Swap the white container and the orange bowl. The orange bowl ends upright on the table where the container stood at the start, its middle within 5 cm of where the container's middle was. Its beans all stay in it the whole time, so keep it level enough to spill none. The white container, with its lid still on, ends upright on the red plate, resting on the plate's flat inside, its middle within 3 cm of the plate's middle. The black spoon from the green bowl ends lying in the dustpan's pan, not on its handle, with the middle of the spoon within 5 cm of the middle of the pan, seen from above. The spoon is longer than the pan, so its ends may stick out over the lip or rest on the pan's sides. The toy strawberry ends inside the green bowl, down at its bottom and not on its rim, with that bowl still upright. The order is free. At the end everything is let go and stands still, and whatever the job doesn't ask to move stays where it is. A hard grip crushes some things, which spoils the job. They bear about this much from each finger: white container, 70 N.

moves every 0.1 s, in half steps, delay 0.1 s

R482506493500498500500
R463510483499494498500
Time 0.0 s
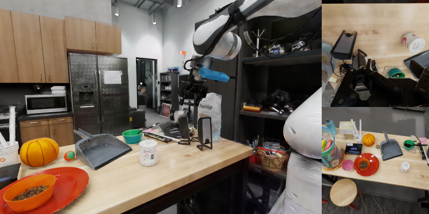C508 R530528428476596514414486451088e610448320

R429532469500484494500
R401552461500476489500
R380578457499466487500
R373596456500460485500
R373608460501456482500
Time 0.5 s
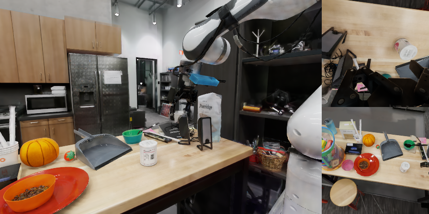C508 R516535420480597511421491439088e606446325

R374612464501452482500
R385604475502458484500
R393594482503462486500
R415570494504474490500
R433550500504482494500
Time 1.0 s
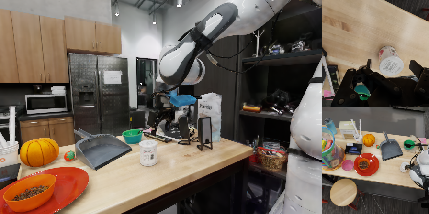C508 R496555410487599507438498421088e591444339

R457524507503490497500
R474506511
R484494513
R488492512
R489492511
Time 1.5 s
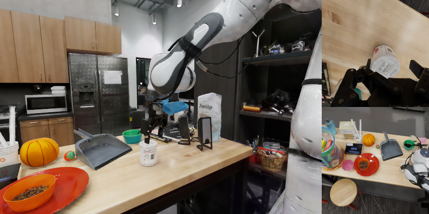C508 R491561410489599506443499418088e584444344

R492496508
R495500504
R497502503
hold
hold
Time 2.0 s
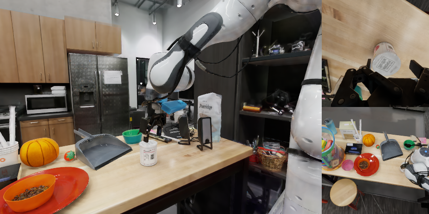C508 R490560411489599508443500418088e584444344

hold
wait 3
R504516498
R504532500
R502556504
R497574508
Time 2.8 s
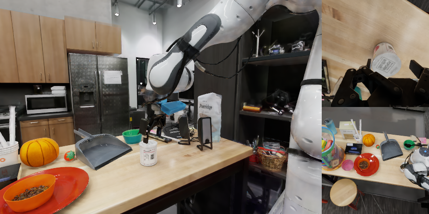C508 R489562411489599507444500417088e582444346

R487574514
R479566522
R475544523
R471524525
R478510520
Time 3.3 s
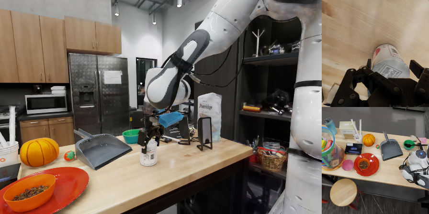C508 R487573413490599507444500417088e575446352

R487502514
R495500509
R499500507
R500500506
R500500506
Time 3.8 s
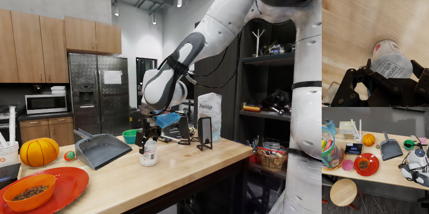C508 R484574414490599507444500417088e573447354

R500500504
hold
hold
hold
hold
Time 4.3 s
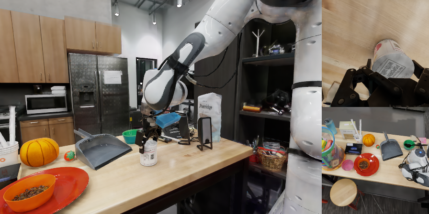C508 R484574415489599507443500418088e573447354

R502500499500502500460
R502500499500502500460
R502500499500500500460
R502502499500500500460
R502502499500500500460
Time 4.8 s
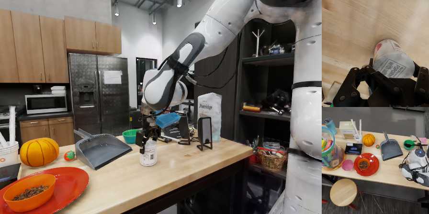C508 R484574415489599508443500418079e573447354

R502502499500500500460
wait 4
R506488498
R510474498
R538466493500504500490
R566456487500508500490
R610456478500512500490
R640458467500516500490
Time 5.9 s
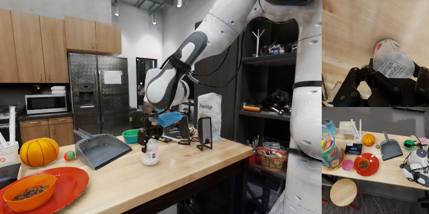C508 R488572416489599508441500419079e576446352

R645468463498516501490
R635476460498514501490
R606484462497512503490
R584492467497508503490
R555498475497506503490
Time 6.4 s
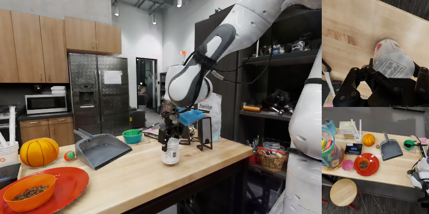C508 R510571413492599510434502425079e589444341

R535504481498504505490
R519506488
R510508492
R504506494
R500506496
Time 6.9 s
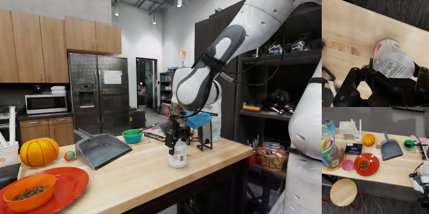C508 R515573410492599510433502426079e592443338

hold
hold
R500502496
R500502496
R501502497
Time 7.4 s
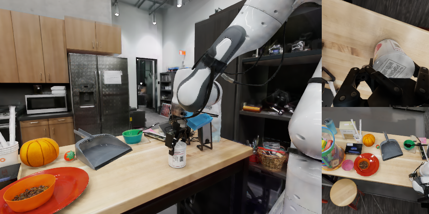C508 R515573410491599510432501426079e592443339

R500502496
R500502496498498501514
R500502496500498500509
R500502496499498498509
hold
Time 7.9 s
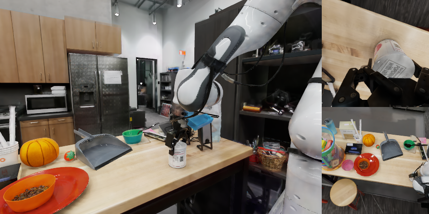C508 R516574410490599509432500426086e592443339

R496496502
R497494503
R497494503
R497494503
R497494503
R497494503
R497496503
hold
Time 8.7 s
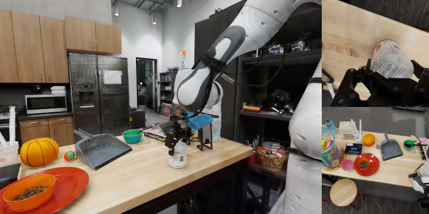C508 R515574410490599509433500426088e592443339

hold
hold
hold
hold
hold
hold
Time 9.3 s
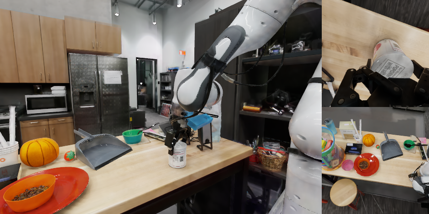C508 R515574410490599509433500426088e592443339

hold
hold
R500480500
R500458500
R496428500
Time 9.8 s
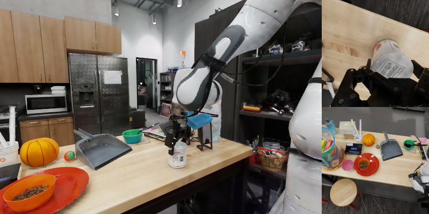C508 R515573410491599509433500426088e593443338

R492402497502500504500
R460392487505496507490
R429392476508492510490
R393408463509486511482
R368426456511484511490
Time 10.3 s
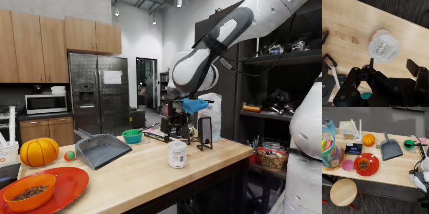C508 R508557410488599511435501424077e597444333

R352446454509482511482
R342460456508482510491
R335472463506482510484
R328480468507482512492
R323488471508482514487
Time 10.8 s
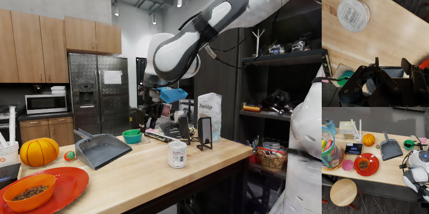C508 R479544400479597516446502416049e591444336

R321492471508482514494
R317494468508484514492
R315494467506484515500
R312496466504484516500
R311496464504484516500
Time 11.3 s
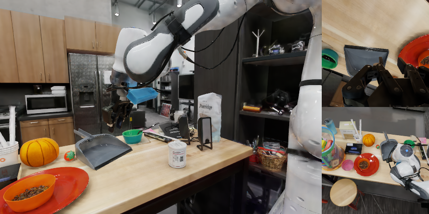C508 R453542394472594519455504411040e577445344

R324500468502488514500
R337500469501490513500
R369502477499494509500
R397502483499496507500
R434502489
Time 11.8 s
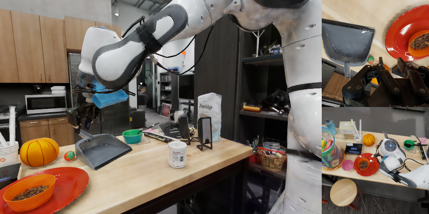C508 R426541388465592519461504408040e561451353

R462498492
R479496491
R488494492
R491496489
R493498488
